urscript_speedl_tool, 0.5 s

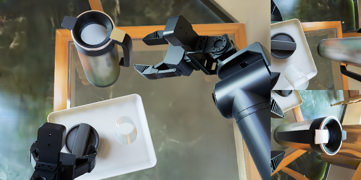R 15 856 352, -75 61 25, 32 1 95, 65. L -155 911 147, 10 80 60, 98 0 -17, 94. Camera 1096, 0 96 29, 100 0 0

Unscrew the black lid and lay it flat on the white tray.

speedl(in_tool([-0.004, 0.003, -0.016, -0.02, -0.02, 0.00]), a=5) # right
rq_move(77) # right
speedl(in_tool([0.000, 0.000, 0.000, 0.00, 0.00, 0.00]), a=5) # left
rq_move(0) # left
